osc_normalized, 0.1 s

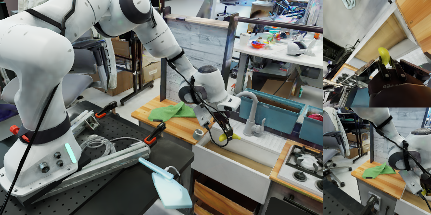R 623 -276 34, 22 -28 -94, 68 73 -5, 26. Camera -227 -594 722, 66 54 -53, 63 -77 0

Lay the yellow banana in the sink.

[0.006, -0.013, -0.042, -0.003, -0.007, -0.015, 1.00]
